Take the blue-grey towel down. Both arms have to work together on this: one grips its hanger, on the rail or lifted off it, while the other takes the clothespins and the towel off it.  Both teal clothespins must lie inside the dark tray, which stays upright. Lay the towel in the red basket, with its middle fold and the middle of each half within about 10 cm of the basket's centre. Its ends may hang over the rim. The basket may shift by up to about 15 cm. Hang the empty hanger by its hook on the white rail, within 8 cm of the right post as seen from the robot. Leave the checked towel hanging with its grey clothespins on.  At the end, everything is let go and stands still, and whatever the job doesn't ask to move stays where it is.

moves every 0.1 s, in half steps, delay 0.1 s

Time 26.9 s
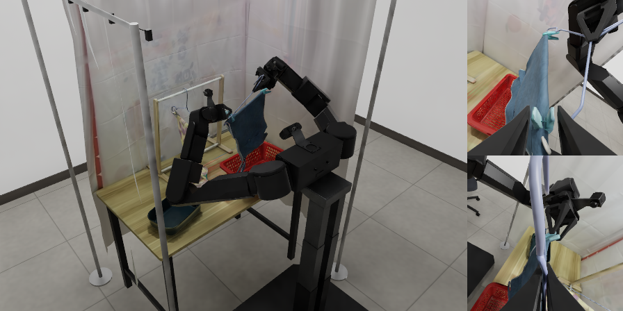C535 R522696658438539432423455545004e607722695 L495713643564527572573451453020e446750551

L506504502497502500490
L506504502498502499490
L506506502498502499490
L506504502
L506502502
L504502501
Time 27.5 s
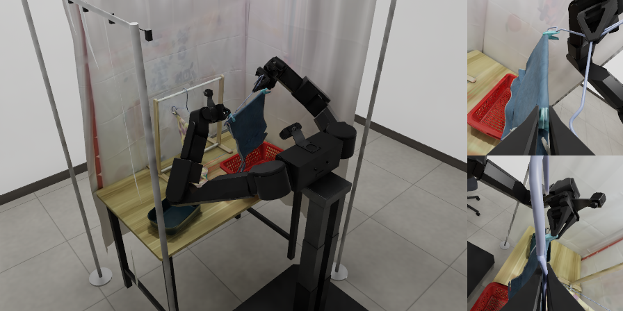C535 R522696658438539432423455545004e607722695 L496713643564528571573450453010e446750551

hold
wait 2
L492482506
L482462511
L471444515
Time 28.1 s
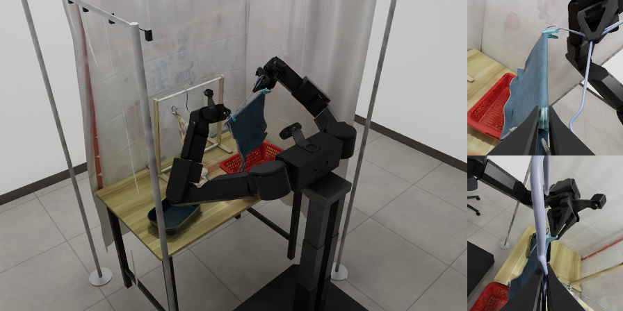C535 R522696658438539432423455545004e607722695 L496713644565528570572449453010e446749552

L464432514
R498502499498502499497 L447462509510498504490
R497502500e508492499 L437490506516500506490
R497502497497502497497e508492499 L429530499516498503490
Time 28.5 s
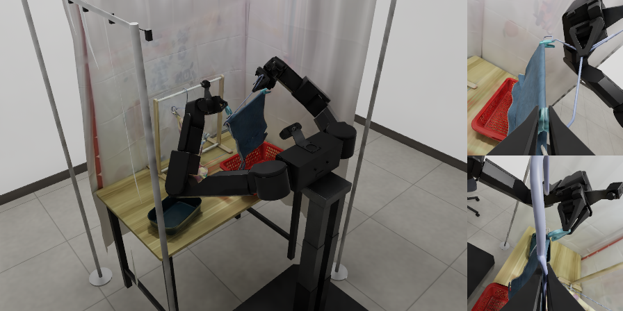C535 R521696658437538432423456546004e607722695 L492705646567527569572455448010e446745555

R496504502498506496497 L430558495514496502490
R497502503497506497497 L430578492511496502490
L443550493509494502490
R501504498497502497497 L444544494509494502490e503522463
